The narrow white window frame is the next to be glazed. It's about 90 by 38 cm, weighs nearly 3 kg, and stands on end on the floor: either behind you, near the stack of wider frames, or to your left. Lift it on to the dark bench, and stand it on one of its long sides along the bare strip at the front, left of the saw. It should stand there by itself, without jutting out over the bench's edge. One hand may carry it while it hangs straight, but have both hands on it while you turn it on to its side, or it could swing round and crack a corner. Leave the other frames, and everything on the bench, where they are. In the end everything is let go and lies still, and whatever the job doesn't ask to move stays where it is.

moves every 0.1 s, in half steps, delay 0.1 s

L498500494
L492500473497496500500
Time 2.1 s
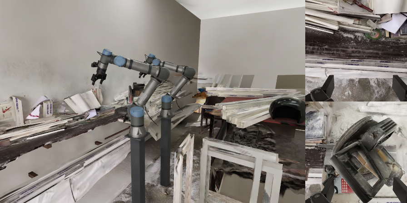C512 R462544796456587523547501588088 L375547632459589522546499589087

L484502442493490500500
L477502410489484498500
L476502378485480496500
L480502350484476495500
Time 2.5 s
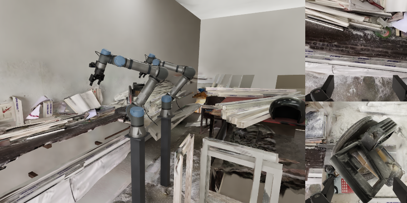C512 R462544796456587523547501588088 L371548617459590513538504592087

L492504323480472493500
L507504302480468490500
L528502284478464487500
L554500272479462486500
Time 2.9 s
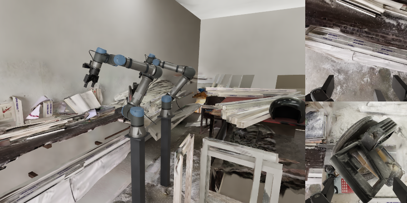C512 R462544796456587523547501588088 L372548582463593494520514597087

L585500266478460481500
L615498266480460477500
L646498275485458474500
L677496292488458471500
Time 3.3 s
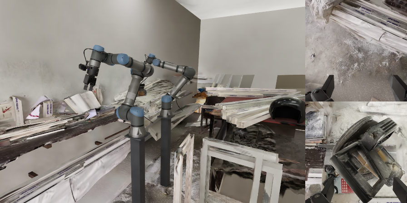C512 R462544796456587523547501588088 L391548540481595474497526597087

L703494315493456470500
L724492342494458469500
L741492371499458468500
L749490403503460470500
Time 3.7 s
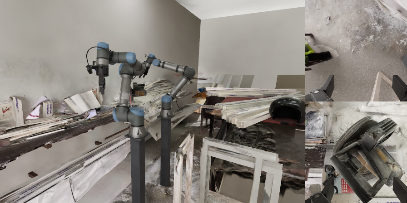C512 R462544796456587523547501588088 L431548509507595469477532592087

L751488434507460472500
L745488466511462474500
L734488495512464476500
L716488515514468479500
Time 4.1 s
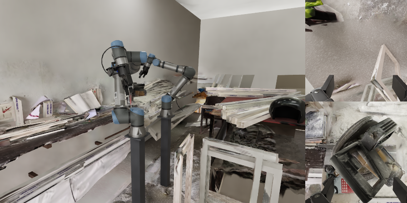C512 R462544796456587523547501588088 L476546501530593480460532586087

L694488529514470482500
L670488540514474485500
L642490543512476489500
L613490540511482492500
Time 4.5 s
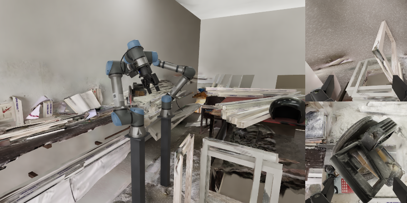C512 R462544796456587523547501588088 L509544507541591494448529580087

L581492532508486494500
L548494524505492496500
L521498512
L507498502
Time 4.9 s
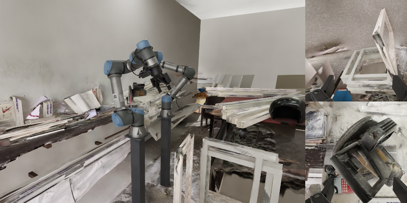C512 R462544796456587523547501588088 L519543512544590500444528578087

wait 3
L501500494
L504502482497500502500
L508504461490500507500
L514506439483502510500
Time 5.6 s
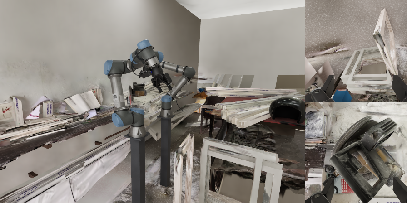C512 R462544796456587523547501588088 L520543509543590498443528577087

L522510419480502513500
L528510401475502514500
L536510385470502517500
L543508370464504519500
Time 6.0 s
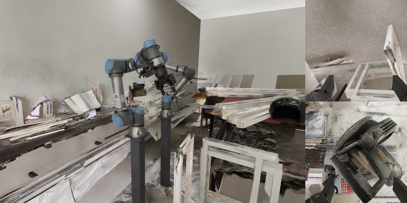C512 R462544796456587523547501588088 L525545492534592483441535573087

L551506359463504520500
L557502350458506521500
L565496346456508521500
L572492346453510520500
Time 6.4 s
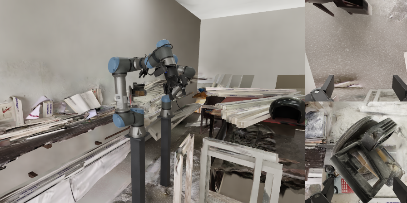C512 R462544796456587523547501588088 L535546465521588458439545565087

L579488348452512519500
L585484356450514520500
L587482367449518518500
L591478381449520516500
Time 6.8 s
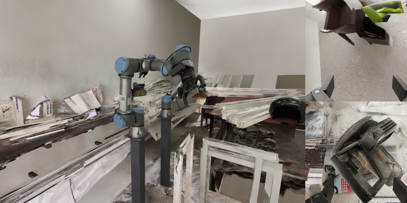C512 R462544796456587523547501588088 L550543438506572431438556554087

L591480399448522511500
L592480419448522511500
L587484440449524508500
L581490462450526507500
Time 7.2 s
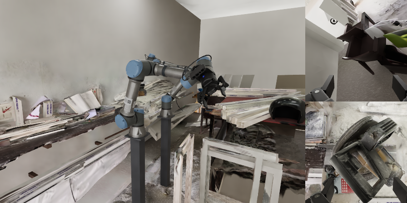C512 R462544796456587523547501588088 L567539422490546412440568542087

L574496485454528505500
L566504505457528502500
L560512523458530501500
L552522539460530497500
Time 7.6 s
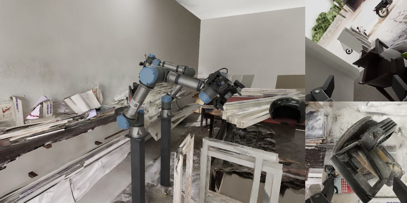C512 R462544796456587523547501588088 L579539421472518406446578531087

L544530552463530498500
L534538562466526495500
L526544568472526496500
L518546571474524495500
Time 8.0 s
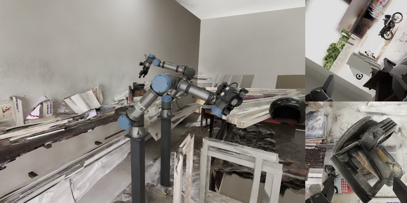C512 R462544796456587523547501588088 L586544430458501409452584523087

L516548571479524496500
L510546567481520494500
L507544560485518496500
L503536550488514497500
